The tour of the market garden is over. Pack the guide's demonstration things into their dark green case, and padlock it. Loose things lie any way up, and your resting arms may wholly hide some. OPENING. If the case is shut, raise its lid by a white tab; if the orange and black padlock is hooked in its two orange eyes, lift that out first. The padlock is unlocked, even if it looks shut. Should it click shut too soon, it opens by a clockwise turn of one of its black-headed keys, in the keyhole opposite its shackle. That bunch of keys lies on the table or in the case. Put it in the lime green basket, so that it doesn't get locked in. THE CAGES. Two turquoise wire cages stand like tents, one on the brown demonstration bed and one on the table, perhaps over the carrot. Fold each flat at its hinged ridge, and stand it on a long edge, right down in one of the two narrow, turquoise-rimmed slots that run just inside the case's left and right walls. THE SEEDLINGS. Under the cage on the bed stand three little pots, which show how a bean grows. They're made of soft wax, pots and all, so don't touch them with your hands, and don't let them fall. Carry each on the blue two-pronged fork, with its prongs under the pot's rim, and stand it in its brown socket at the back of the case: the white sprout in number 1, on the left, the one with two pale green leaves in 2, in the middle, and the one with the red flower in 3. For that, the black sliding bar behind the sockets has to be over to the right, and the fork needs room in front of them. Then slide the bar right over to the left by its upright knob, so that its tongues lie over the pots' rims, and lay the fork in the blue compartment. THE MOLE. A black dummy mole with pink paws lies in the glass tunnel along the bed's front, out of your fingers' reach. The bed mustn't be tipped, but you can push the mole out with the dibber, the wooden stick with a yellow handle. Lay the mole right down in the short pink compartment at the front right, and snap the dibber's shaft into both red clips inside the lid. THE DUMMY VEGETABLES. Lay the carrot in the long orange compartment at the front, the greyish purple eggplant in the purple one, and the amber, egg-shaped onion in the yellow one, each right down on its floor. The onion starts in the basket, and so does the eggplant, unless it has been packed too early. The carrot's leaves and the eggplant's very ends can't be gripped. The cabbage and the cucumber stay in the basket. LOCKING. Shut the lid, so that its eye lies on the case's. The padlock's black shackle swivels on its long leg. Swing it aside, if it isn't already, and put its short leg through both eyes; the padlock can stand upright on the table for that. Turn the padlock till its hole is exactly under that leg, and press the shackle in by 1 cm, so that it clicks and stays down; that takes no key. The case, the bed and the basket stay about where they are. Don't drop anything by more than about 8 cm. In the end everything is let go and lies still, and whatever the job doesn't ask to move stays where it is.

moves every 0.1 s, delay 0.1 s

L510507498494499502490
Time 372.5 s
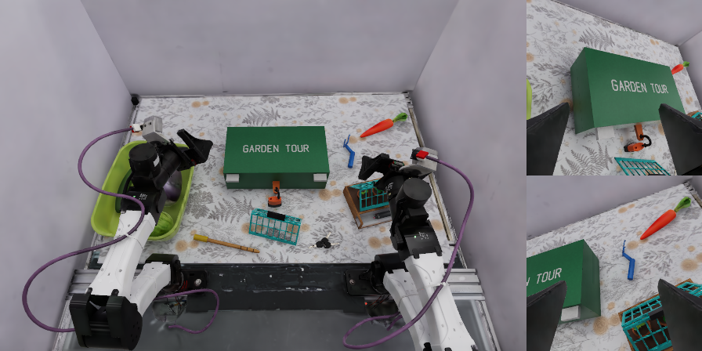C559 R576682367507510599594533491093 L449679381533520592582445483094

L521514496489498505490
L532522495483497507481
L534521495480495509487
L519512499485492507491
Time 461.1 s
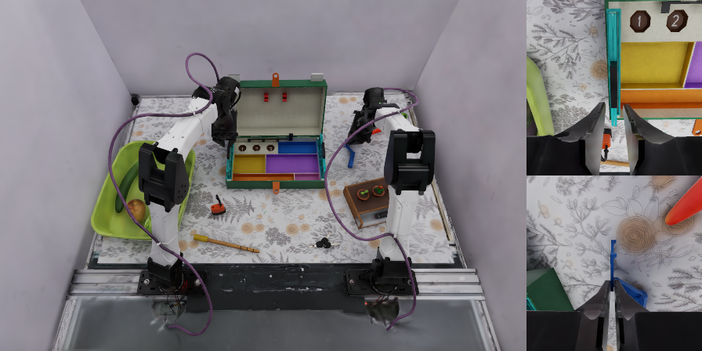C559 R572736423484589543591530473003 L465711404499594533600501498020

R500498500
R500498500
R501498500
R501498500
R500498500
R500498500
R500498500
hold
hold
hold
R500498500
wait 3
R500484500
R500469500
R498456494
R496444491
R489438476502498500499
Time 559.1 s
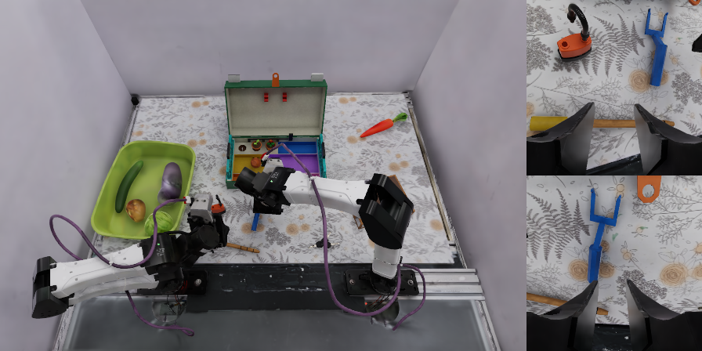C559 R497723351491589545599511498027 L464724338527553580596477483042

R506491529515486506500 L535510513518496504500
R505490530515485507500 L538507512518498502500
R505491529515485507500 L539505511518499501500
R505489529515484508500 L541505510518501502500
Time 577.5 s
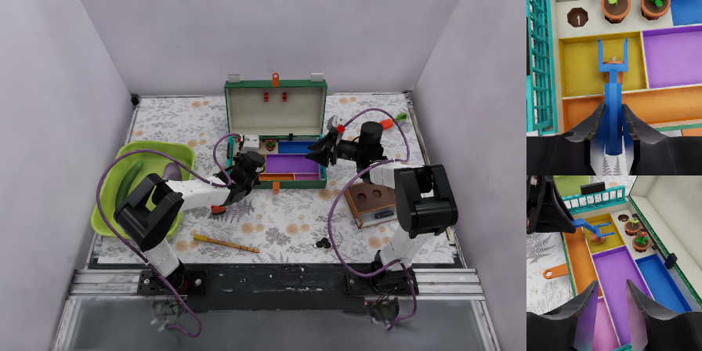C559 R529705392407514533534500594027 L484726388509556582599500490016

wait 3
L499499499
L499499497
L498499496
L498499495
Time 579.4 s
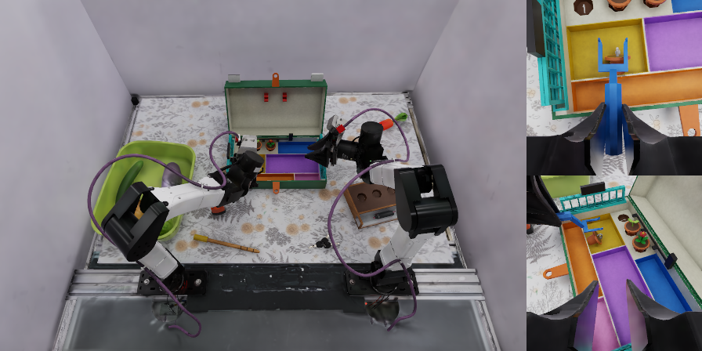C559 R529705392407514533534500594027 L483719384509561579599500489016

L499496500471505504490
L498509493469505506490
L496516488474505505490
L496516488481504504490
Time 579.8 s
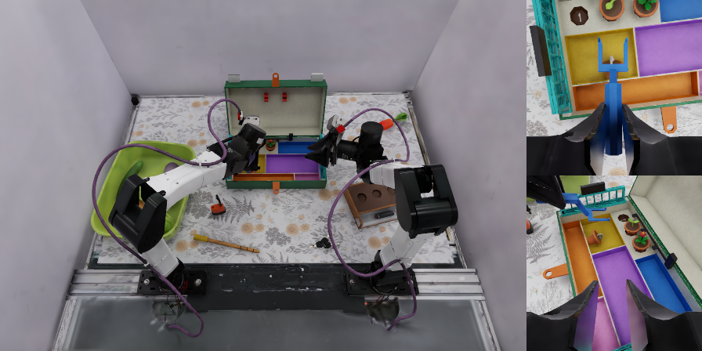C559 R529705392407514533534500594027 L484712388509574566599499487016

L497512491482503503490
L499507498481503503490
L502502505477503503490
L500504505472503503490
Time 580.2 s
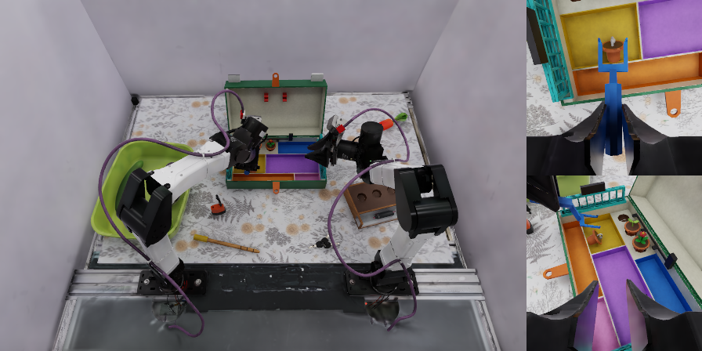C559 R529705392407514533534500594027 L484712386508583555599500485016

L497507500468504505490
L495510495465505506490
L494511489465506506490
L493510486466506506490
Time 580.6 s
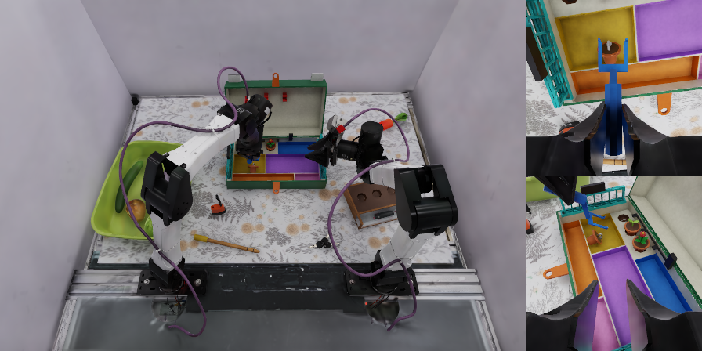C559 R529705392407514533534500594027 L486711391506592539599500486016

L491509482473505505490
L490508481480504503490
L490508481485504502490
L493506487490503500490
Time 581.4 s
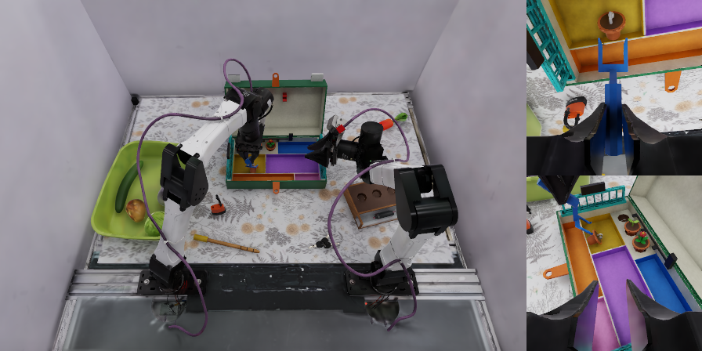C559 R529705392407514533534500594027 L484711388501599513598501482016

L500505500
L502503500
hold
L501498500
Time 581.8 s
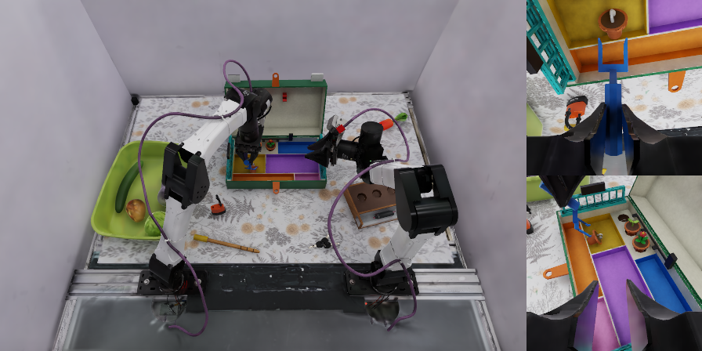C559 R529705392407514533534500594027 L484713388501600509598501481016

L501498500
L501498500
L501498500
L501498500
L501498500
L501498501
L500498501
L500498501
L501502502500498499490
L502505502499496499490
L502508503499495499490
L503511503498494499490
L503511503498495499490
L502512503498496500490
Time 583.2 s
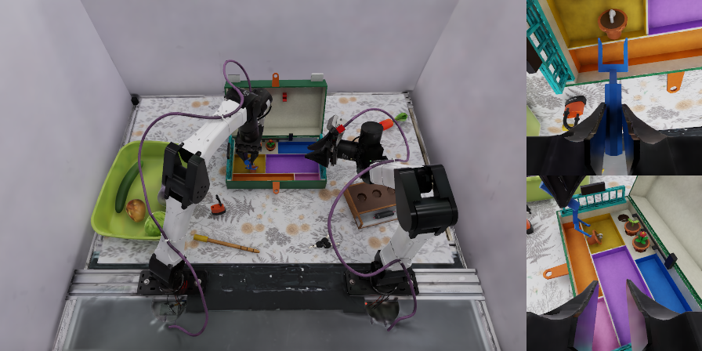C559 R529705392407514533534500594027 L484713388501600510598500482016

L502513503498496500490
L501515504497496500490
L501517505497496500490
L501519506497497500490
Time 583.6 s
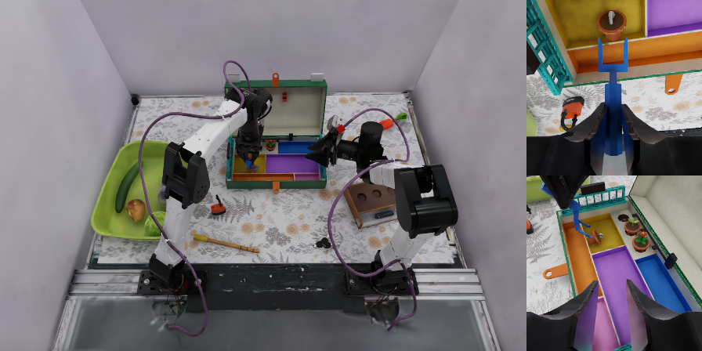C559 R529705392407514533534500594027 L484714388501600509599500484016

L501519507498497500490
L501518507499497500490
L500516507499497500490
L499515505498497500490
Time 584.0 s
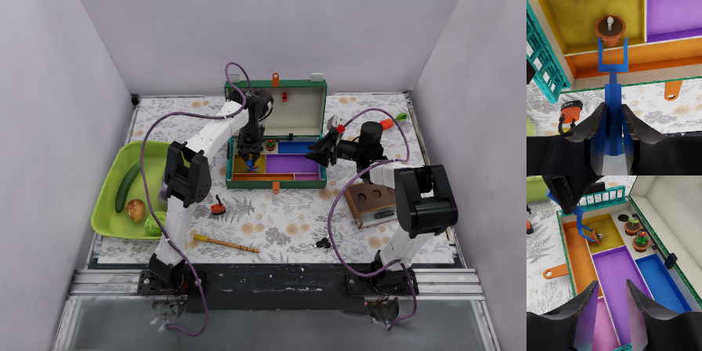C559 R529705392407514533534500594027 L485716389502600509599500484016

L498516504498497501490
L498517503497497501490
L498518504497497501490
L498520505497497501490
L498521506497497501490
L498523507497497501490
L498522507497497501490
L498522507498497501490
L498522507498497501490
L498522507498497501490
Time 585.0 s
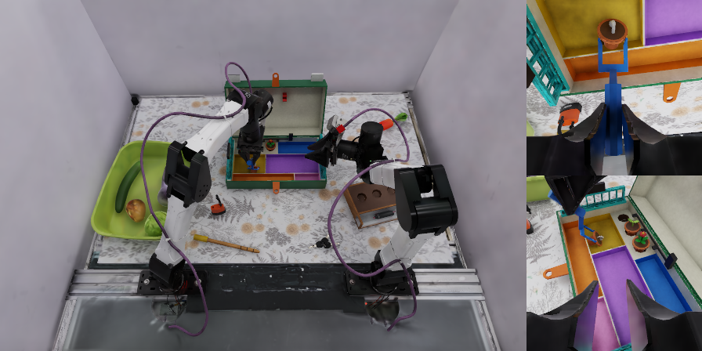C559 R529705392407514533534500594027 L485717390502600509599499485016

L499522507498497501490
L499522507498497501490
L499522506498498501490
L499521506498498501490
L499521506
L500521506
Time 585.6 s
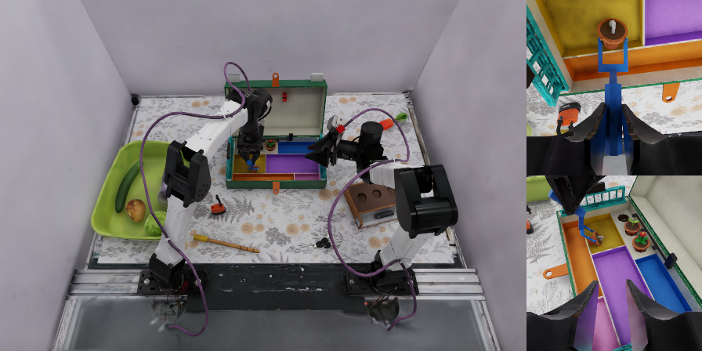C559 R529705392407514533534500594027 L485717390503600509599498486016

L500522506
L500522506
L500521506
L500521506
L500521506
L499521506
L500500500500500500490
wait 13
L499501499500503501490
L498501497499506501490
L497500496499507502490
L497500495499509502490
L497500495499508502490
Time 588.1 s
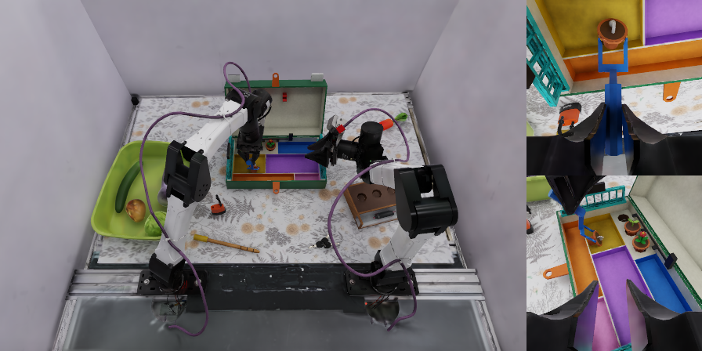C559 R529705392407514533534500594027 L485717390503600508599498484016

L497500495499507502490
L497500495499505502490
L498500494499505502490
L498501494499505502490
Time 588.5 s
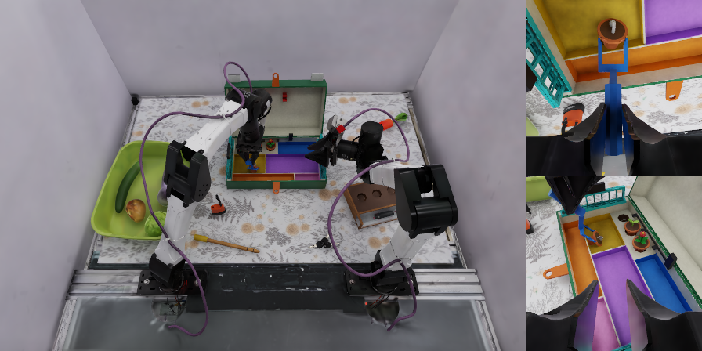C559 R529705392407514533534500594027 L485717390504600508598498481016

L498501494499505502490
L498503495499504502490
L497505496499503502490
L497507496
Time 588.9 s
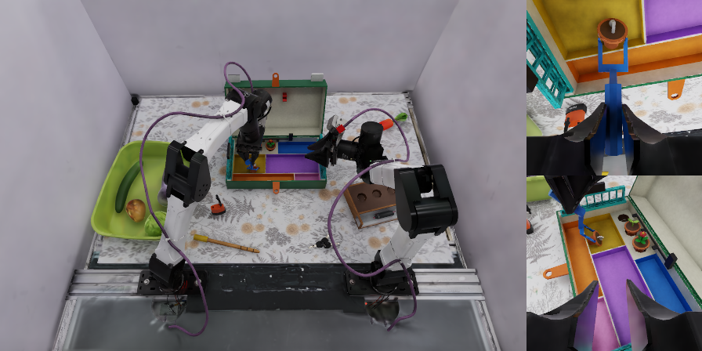C559 R529705392407514533534500594027 L484717390504600508598498479016

L499504497
L500500499
L500498500
L499497499
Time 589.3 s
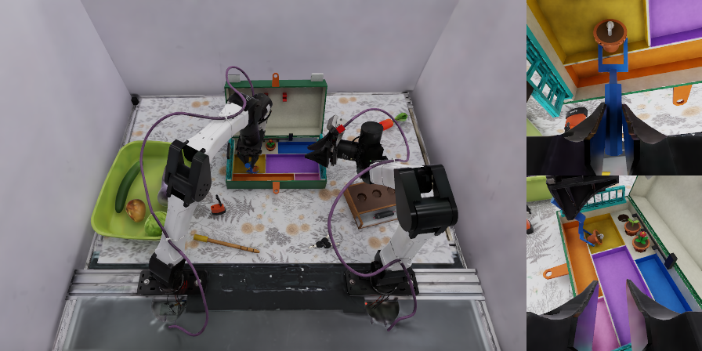C559 R529705392407514533534500594027 L484721389502600507597499478016

L500495498
L500494497
L499494497
L498494497
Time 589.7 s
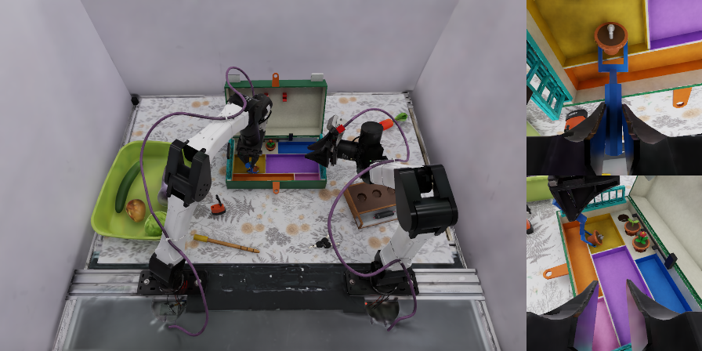C559 R529705392407514533534500594027 L484721390503600507597499478016

L498494497
L499494497
L499495497
L499495498
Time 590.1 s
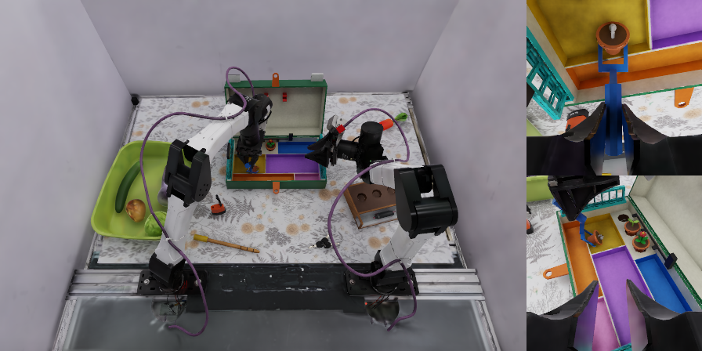C559 R529705392407514533534500594027 L484721390502600507597500477016

L500495499
L501495499
L501495499
L501495499
L501495500
L501495500
L501495500
L501496500
L501496500
L501497501
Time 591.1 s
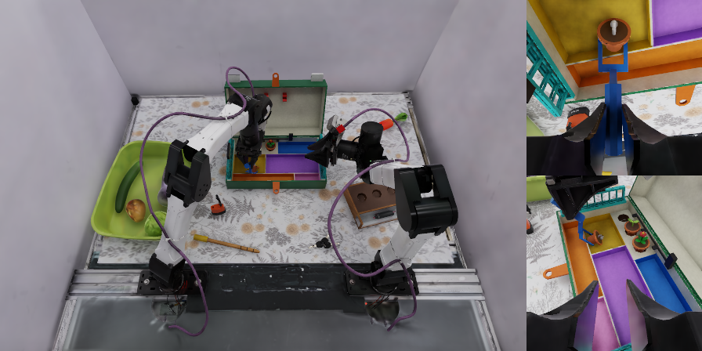C559 R529705392407514533534500594027 L483721389501600507597500477016

L501499501
L501500502
L501501502
L501501502
L501501502
L501501502
L501500502
L501500502
L501500502
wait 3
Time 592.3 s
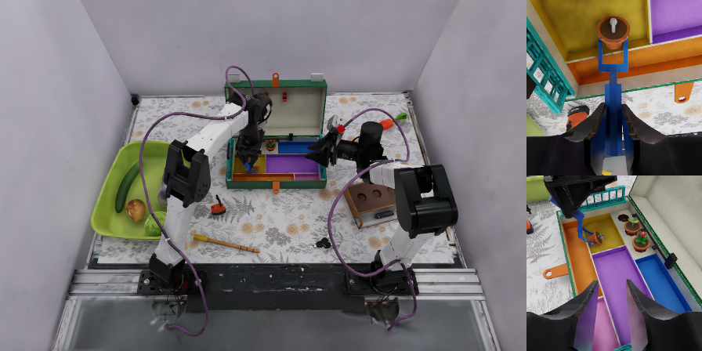C559 R529705392407514533534500594027 L484720389502600507597500477016

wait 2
L500503502
L501504503
L501505504
L501507505
L500509505
L499512504
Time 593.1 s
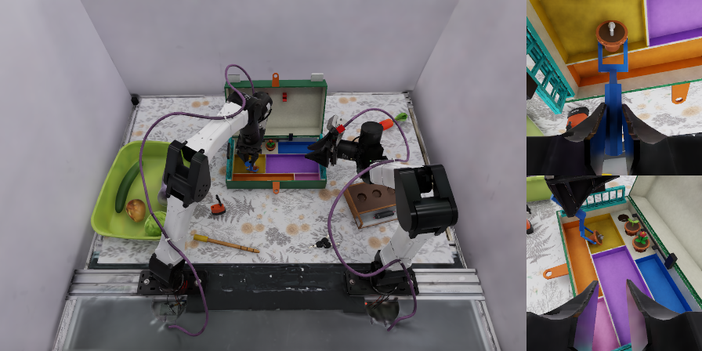C559 R529705392407514533534500594027 L484719390503600509597499477016

L499514504
L499516504
L500517505497500501490
L500519505497500501490
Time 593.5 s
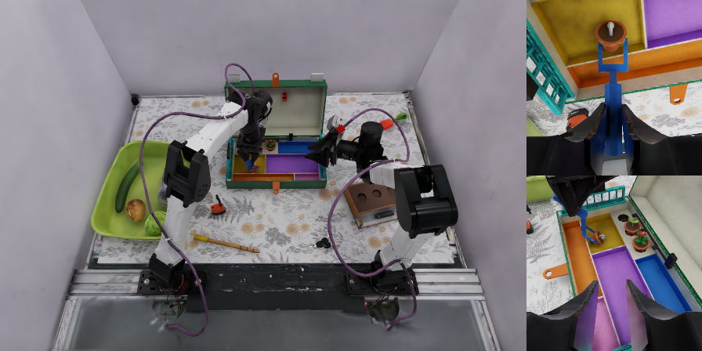C559 R529705392407514533534500594027 L485719391503599510597499477016

L499518504497500501490
L499517503496500501490
L499516502496500501490
L498516502497500501490
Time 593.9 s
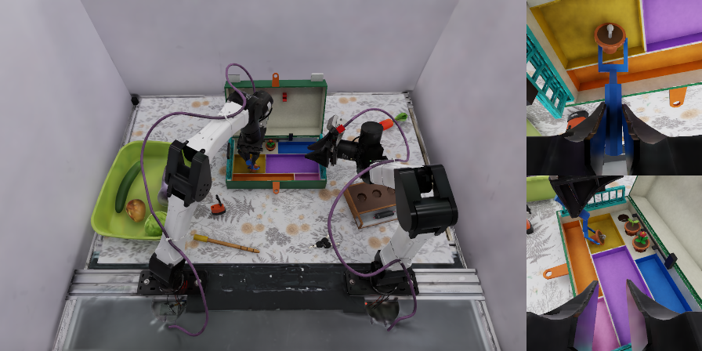C559 R529705392407514533534500594027 L485719392504599510597499476016

L497516500496500501490
L497516500496500501490
L497516500496500502490
L497515500496499502490
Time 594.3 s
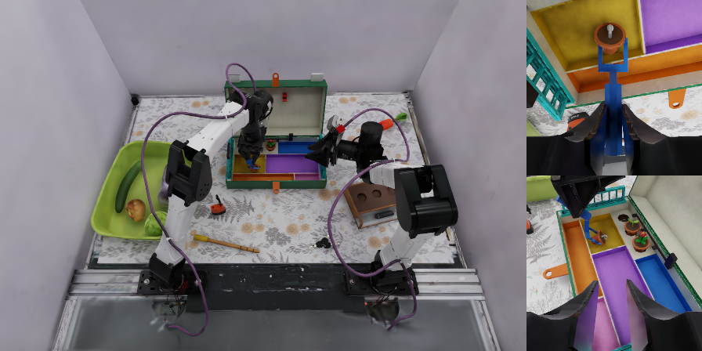C559 R529705392407514533534500594027 L485719392504599511597499476016

L497515500497499502490
L497515500497499502490
L497515499497499502490
L497515499497499502490
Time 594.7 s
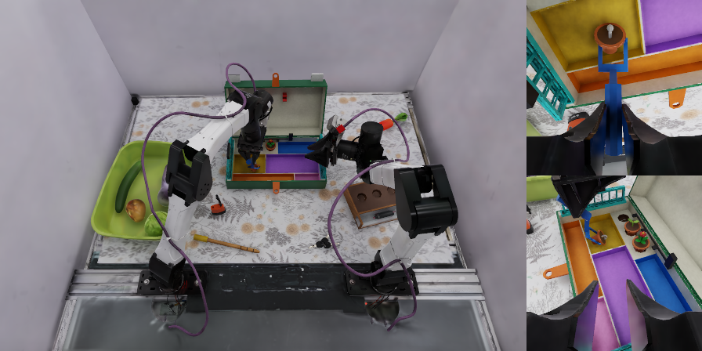C559 R529705392407514533534500594027 L485719392504599510597498476016

L497515499497499502490
L497515500497499502490
L497515499497499502490
L497515499497499502490
L497515499497499502490
L497515500497499502490
L497515499497499502490
L497515499497499502490
L497515500497499502490
L497514500497499502490
L497515499497499502490
L497514500497499502490
L497515500497499502490
L497515500497499502490
L497515500497499502490
L498510500498500501490
L499506500
L499502500499500501490
L500498500500500500490
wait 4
L499499500499501501490
L497500499499502501490
L496500498498504502490
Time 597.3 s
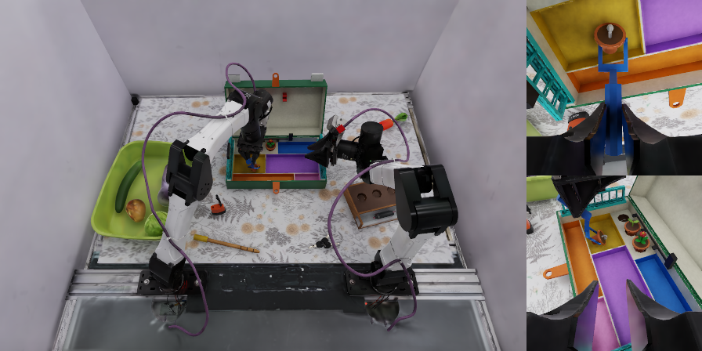C559 R529705392407514533534500594027 L485719392504599509597498476016

L495501498498504502490
L495501498498503502490
L496501497498502502490
L496501497
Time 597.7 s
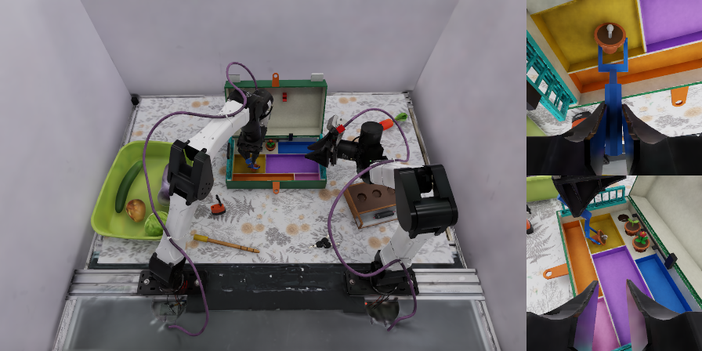C559 R529705392407514533534500594027 L485719393504600509596499472016

L496501497
L496501497
L497501497
L497501497
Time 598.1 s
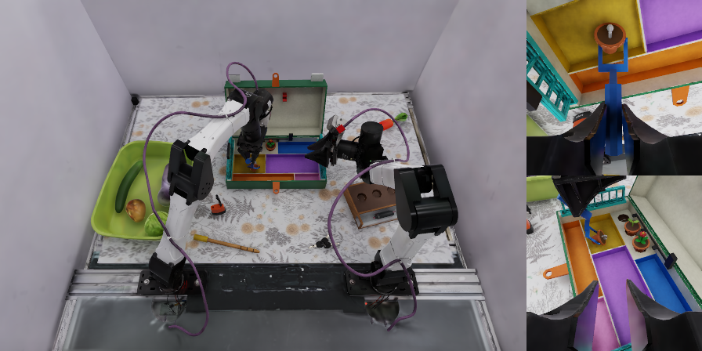C559 R529705392407514533534500594027 L485719393504600509596499471016

L498501497
L498501498
L498501498
L498501498
L498501498
L498501498
L498501498
L498501498
L498501498
L498501498
L498501498
L498501498
L498501498
L498501498
L498501498
L499501498
L499501498
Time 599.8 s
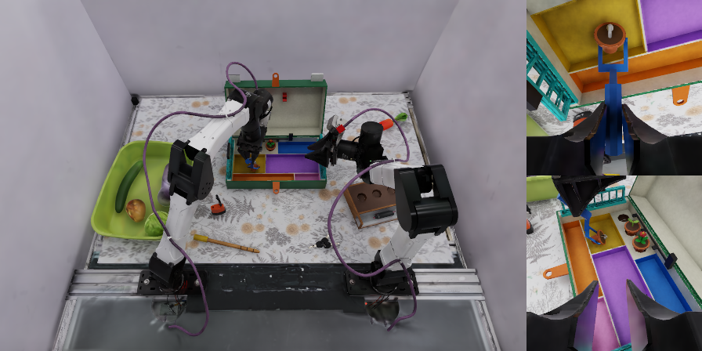C559 R529705392407514533534500594027 L484720392503600506596499472016

L504497504503500498490
L507492507505501497490
L508492506505501497490
L507492506505501497490
L507492506505501497490
L506493505504500497490
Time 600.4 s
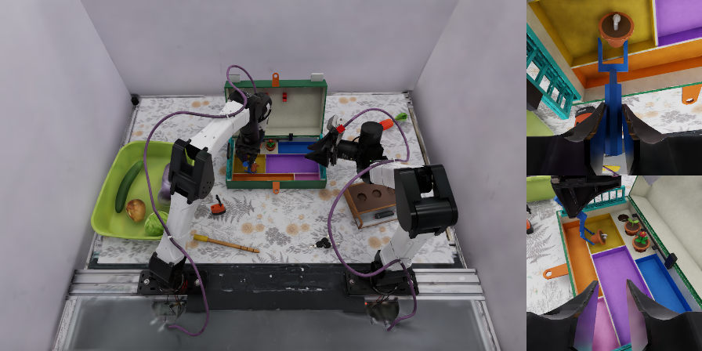C559 R529705392407514533534500594027 L482721391500600503596501472016

L504493504503500497490
L503493502503500498490
L502493501
L502493500
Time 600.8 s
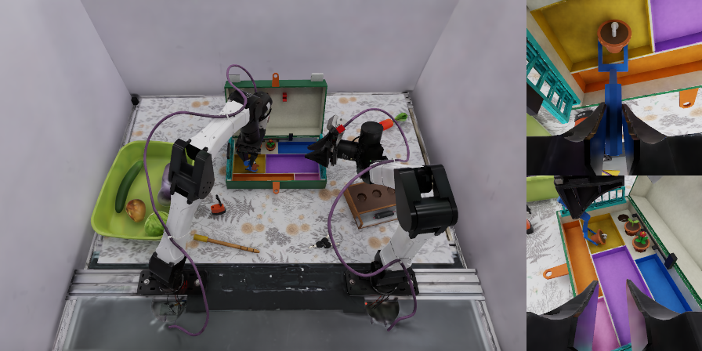C559 R529705392407514533534500594027 L483721392502600506596500472016

L501494499
L500497498
hold
L500502498
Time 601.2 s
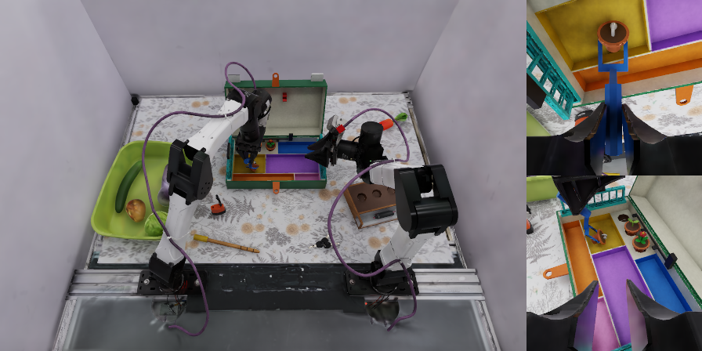C559 R529705392407514533534500594027 L484719392503600508596499472016

L500502499
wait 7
L500503499
L500505499498500501490
L500507499
L500508499
L500510499497500501490
L500512499497500502490
L500513499496500502490
L499515499496500502490
L500515499496500502490
L500514499496500502490
L500514499497500502490
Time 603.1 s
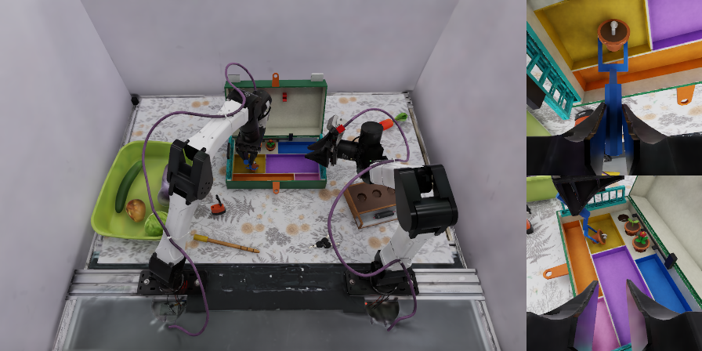C559 R529705392407514533534500594027 L483720392502600507596500472016

L500513499497500502490
L500513500497500502490
L500513499497500502490
L500511499497500502490
L500507500
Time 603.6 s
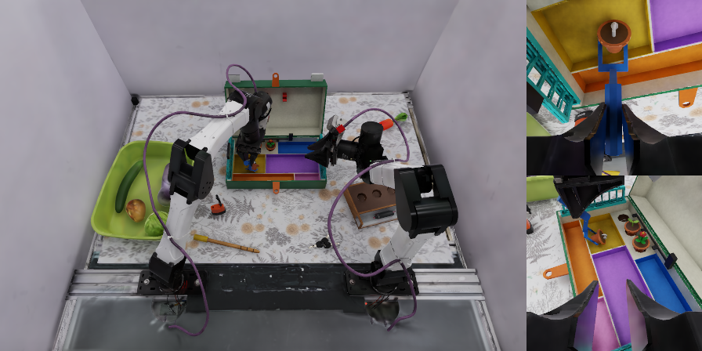C559 R529705392407514533534500594027 L483722392501600505596500472016

hold
hold
hold
hold
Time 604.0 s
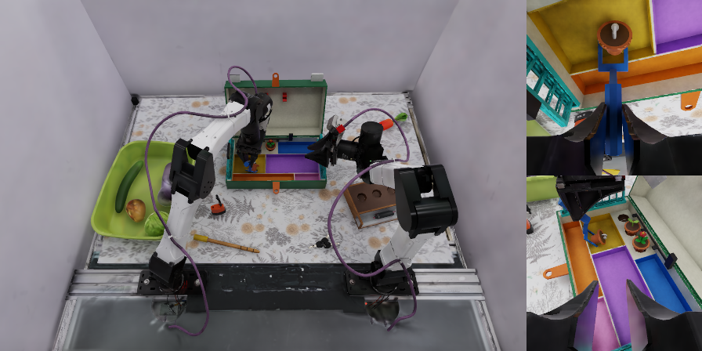C559 R529705392407514533534500594027 L483723392501600504596500472016

hold
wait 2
L501500501
L502500503501500499490
L502500504
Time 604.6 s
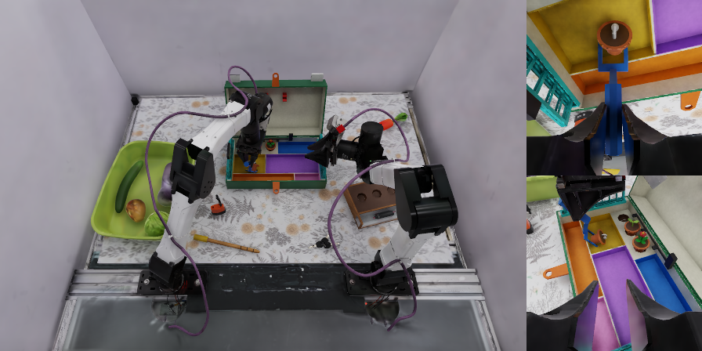C559 R529705392407514533534500594027 L483723392501600504596501472016

L502500505503500498490
L502501507503500498490
L502501508503500498490
L503501509504500498490
L503501510504500498490
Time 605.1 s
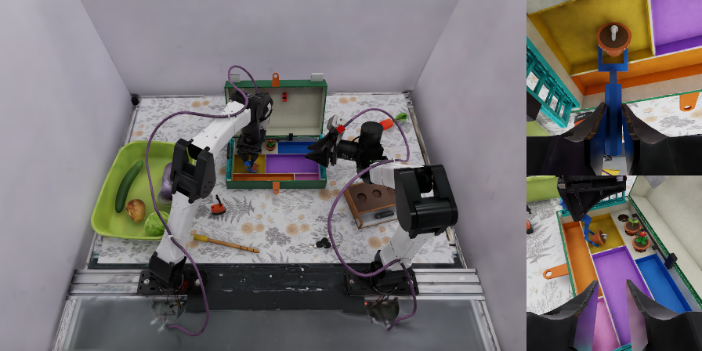C559 R529705392407514533534500594027 L484723392501600504596500472016

L503501511505500497490
L502501510504499497490
L503501511505499497490
L502501511504499498490
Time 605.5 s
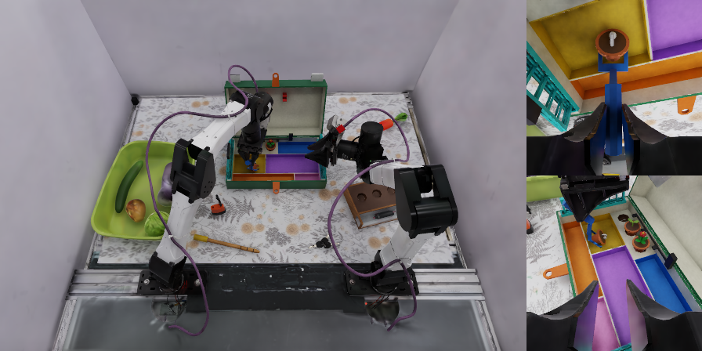C559 R529705392407514533534500594027 L484723394502600507596500472016

L500501508503499498490
L499501506
L499500506
L499500506
L499500506
L500500505
L501500504
L501500504
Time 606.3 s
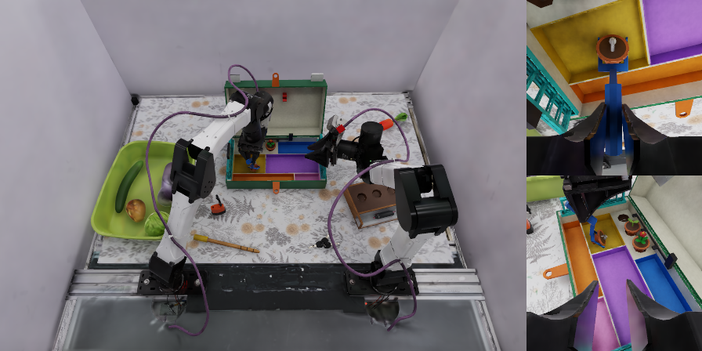C559 R529705392407514533534500594027 L485723395503600508596499472016

L500500504
L500500503
L500500503
L500500503
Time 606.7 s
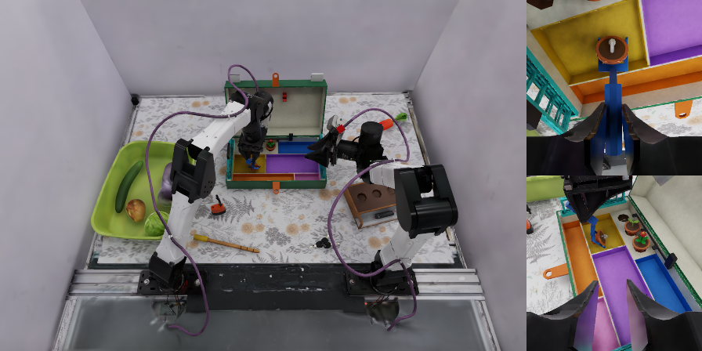C559 R529705392407514533534500594027 L485723395503600509596499472016

L500500503
L500500503
L500500503
hold
